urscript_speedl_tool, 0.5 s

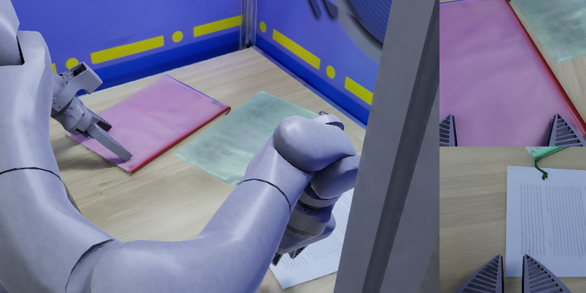R 109 720 630, -6 93 35, 92 -8 38, 25. L -240 768 1016, 52 80 29, 49 0 -87, 118. Camera 788, 0 61 79, 100 0 0

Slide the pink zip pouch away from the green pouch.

speedl(in_tool([0.000, 0.000, 0.000, 0.00, 0.00, 0.00]), a=5) # right
rq_move(204) # right
speedl(in_tool([0.013, -0.062, 0.015, -0.10, 0.01, 0.15]), a=5) # left
rq_move(4) # left
